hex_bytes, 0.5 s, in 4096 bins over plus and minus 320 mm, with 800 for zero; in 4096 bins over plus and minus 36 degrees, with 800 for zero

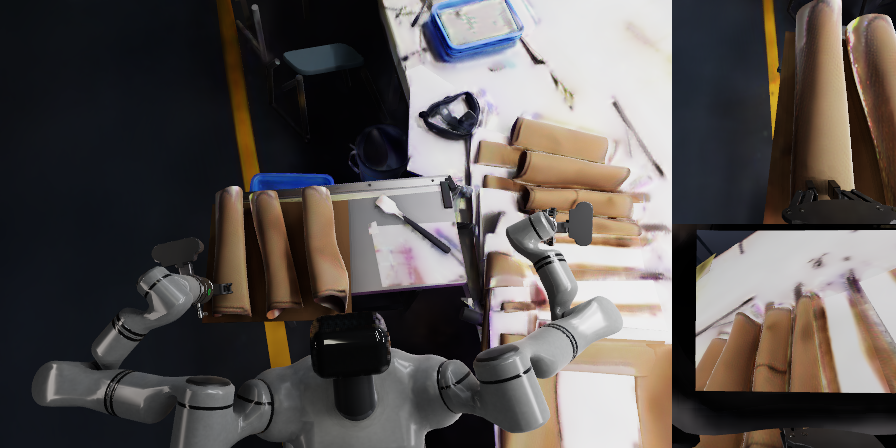R 568 1137 437, 52 79 32, -5 41 -91, 65. L -300 1060 246, 3 98 21, 99 -5 13, 19. Camera 1139, -2 93 37, 100 2 0

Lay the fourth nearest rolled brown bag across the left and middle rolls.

86D8029A984D9BE83C019800800800800800800B36
